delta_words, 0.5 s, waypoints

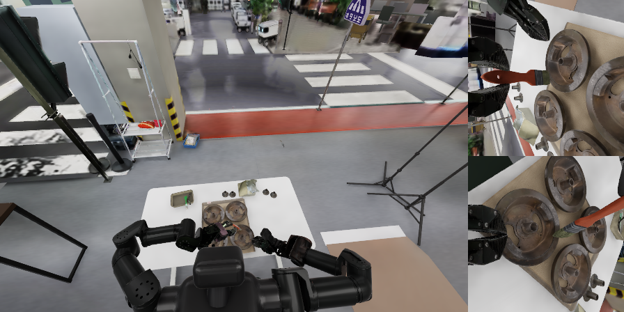R 131 1211 405, -57 71 42, 60 0 80, 0. L 3 1072 439, 58 66 48, -62 -3 78, 22. Camera 1278, 0 73 69, 100 0 0

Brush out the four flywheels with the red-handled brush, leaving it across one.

R right 1 down 4 tipaway 0 L right 8 down 14 near 4 tipaway 0 close 22
